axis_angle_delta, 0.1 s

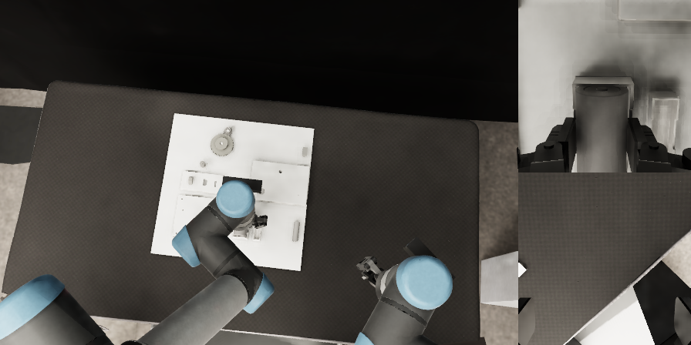R 323 -254 316, -2 -1 -100, -67 -75 2, 85. L 465 56 44, -1 0 -100, 2 -100 0, 31. Camera 246 -26 1381, 26 4 -97, 13 -99 0

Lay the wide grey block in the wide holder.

left rotation: 0.45 0.50 -0.74 0.1; gripper: 4.4
